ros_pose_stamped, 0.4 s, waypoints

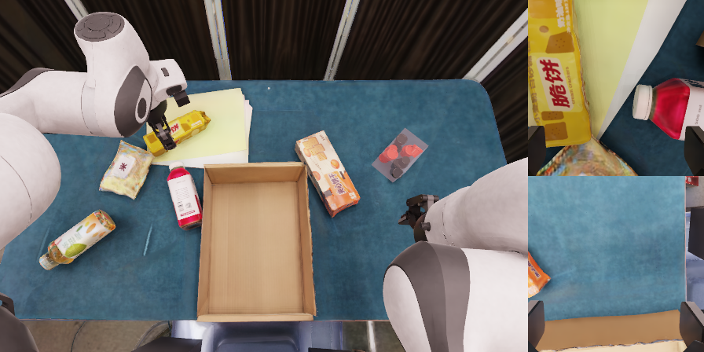R 330 -253 311, -2 -1 -100, -100 0 2, 85. L 587 251 178, 0 0 -100, -85 -52 0, 85. Camera 248 -4 876, 33 1 -94, 7 -100 1
right_pose: {position: {x: 0.3300, y: -0.2528, z: 0.3107}, orientation: {x: 0.706, y: -0.708, z: -0.006, w: 0.011}}
right_gripper: {position: 0.0849}
left_pose: {position: {x: 0.5867, y: 0.2509, z: 0.1780}, orientation: {x: 0.873, y: -0.488, z: -0.001, w: 0.002}}
left_gripper: {position: 0.0849}

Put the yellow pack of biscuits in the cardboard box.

left_pose: {position: {x: 0.6531, y: 0.2542, z: 0.1397}, orientation: {x: 0.903, y: -0.429, z: -0.003, w: -0.001}}
